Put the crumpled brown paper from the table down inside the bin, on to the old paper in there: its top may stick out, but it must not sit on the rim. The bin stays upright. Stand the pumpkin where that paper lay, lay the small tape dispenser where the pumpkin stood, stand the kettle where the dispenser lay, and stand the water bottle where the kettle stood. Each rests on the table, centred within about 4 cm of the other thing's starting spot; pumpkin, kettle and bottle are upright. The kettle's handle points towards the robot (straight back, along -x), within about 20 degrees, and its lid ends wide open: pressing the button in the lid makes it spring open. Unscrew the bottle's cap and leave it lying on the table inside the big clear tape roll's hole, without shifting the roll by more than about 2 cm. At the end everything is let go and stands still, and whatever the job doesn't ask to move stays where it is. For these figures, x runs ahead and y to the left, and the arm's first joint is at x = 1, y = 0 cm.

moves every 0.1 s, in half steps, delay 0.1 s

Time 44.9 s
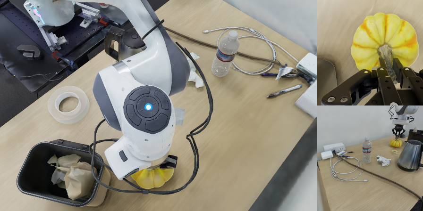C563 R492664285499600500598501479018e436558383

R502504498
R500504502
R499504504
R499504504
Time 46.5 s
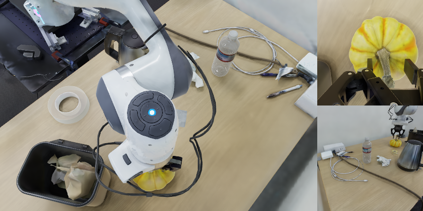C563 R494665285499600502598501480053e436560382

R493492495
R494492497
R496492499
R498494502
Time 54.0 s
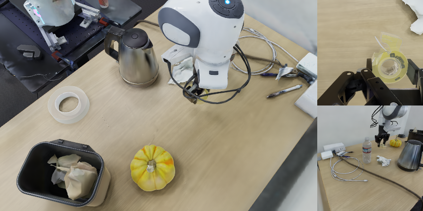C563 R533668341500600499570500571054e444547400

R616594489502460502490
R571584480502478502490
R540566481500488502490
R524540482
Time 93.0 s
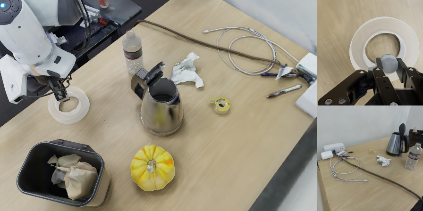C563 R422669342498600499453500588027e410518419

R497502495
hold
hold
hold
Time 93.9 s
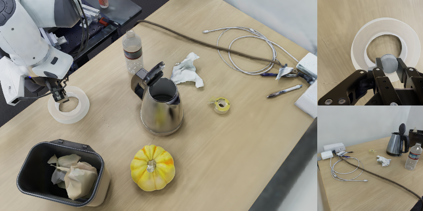C563 R422669341500600499453501588027e410519418

hold
hold
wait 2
R498518502
R495538503
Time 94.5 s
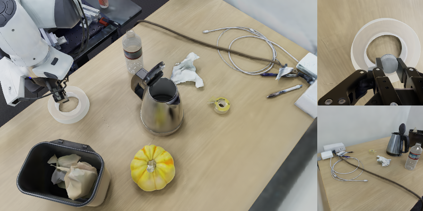C563 R422669341500600500453500588027e410519418

R494562501
R491580496
R489574492
R488564490497500506490
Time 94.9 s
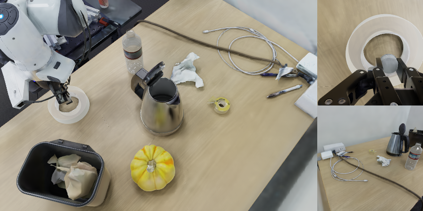C563 R423676343502600501453500588027e415522414

R490542488
R494524487
R494510487
R496500489
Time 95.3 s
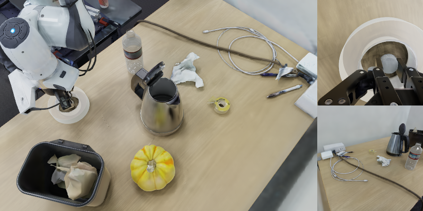C563 R422684343500600502453498588027e420526407

R496496491
R495496493
R495496493
R495496493
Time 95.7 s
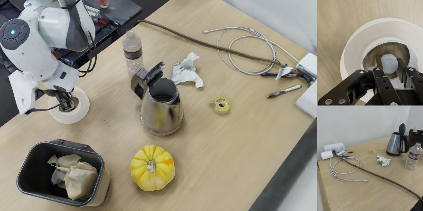C563 R422684342500600501453499588027e420526407

R495496495
R496498499
R497498504
R499500506
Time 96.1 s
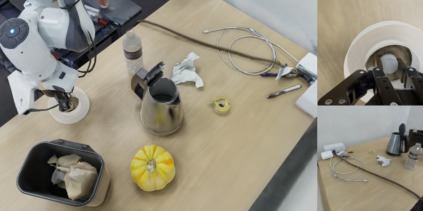C563 R421684341500600500453500588027e420526407

R499500506
R499500506
R499498504
hold
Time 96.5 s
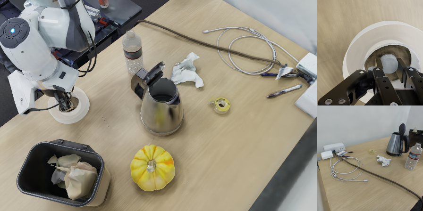C563 R421684341500600499453500588027e420526407

hold
hold
hold
R500496500500500500514
R500496500500500500509
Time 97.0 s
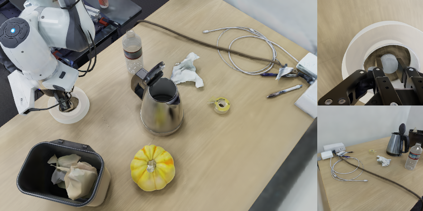C563 R421684341500600500453500588027e420526407

R500496500500500500509
hold
hold
hold
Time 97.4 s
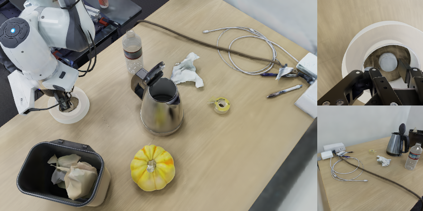C563 R421684341500600500453500588036e420526407

hold
hold
hold
hold
hold
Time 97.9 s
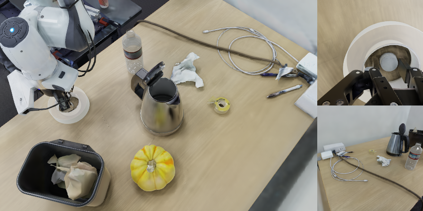C563 R421684341500600499453501588036e419526407

hold
R502488502
R502474502
R502446502
R505422505
R509394508
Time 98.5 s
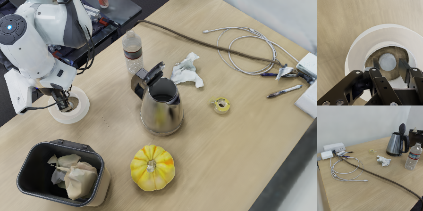C563 R420680340499600499451500587036e417524410

R510374510
R510372512501504494500
R510378512501504494500
R508404510501504494540
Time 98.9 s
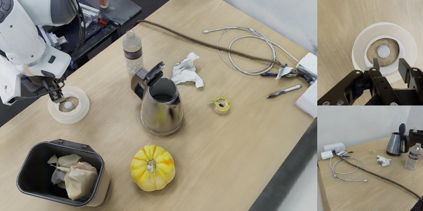C563 R420664340498600500451499587036e406517421

R505426505500504498540
R502458500500504500540
R498480498500504502537
R493494495499504504523
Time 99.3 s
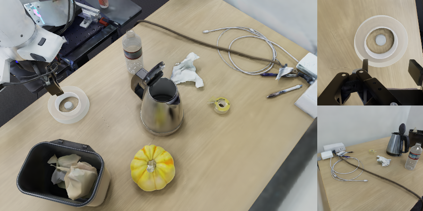C563 R422653342502600500451501587071e394514430

R491500492499504504510
R492498490499504504500
R492498490499504504500
R492496488
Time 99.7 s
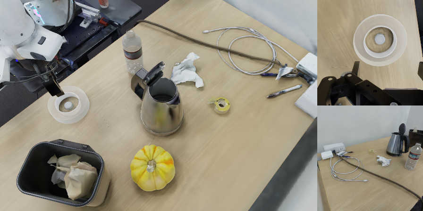C563 R422653343501600500452500588088e393514430

R494496491
R498496491
R499498492
R503498494
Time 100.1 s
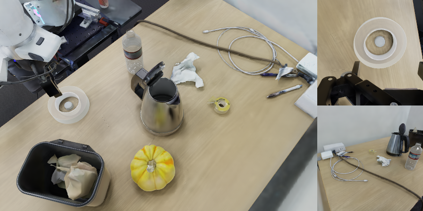C563 R421653342501600500453501588088e393514430

R503500496
hold
R500504500
R498506500
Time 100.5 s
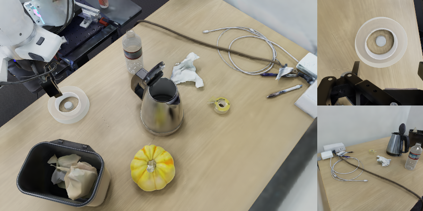C563 R422652341500600500453500588088e393514430

R498506500
R498506500
R498504500
hold
hold
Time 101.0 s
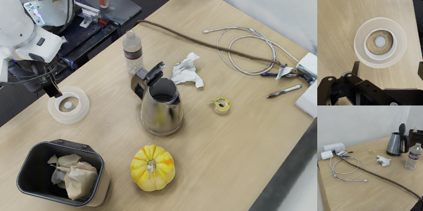C563 R421652342500600500453500588088e394514430

hold
hold
hold
hold
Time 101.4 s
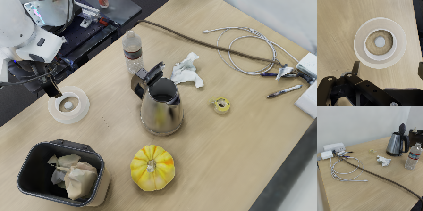C563 R421652342500600500453500588088e394514430

hold
hold
hold
hold
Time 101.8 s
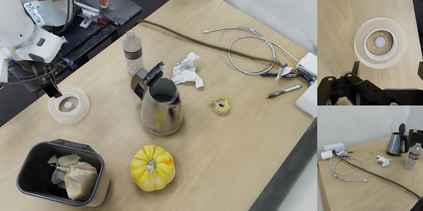C563 R421652341500600500453500588088e394514430

hold
hold
hold
hold
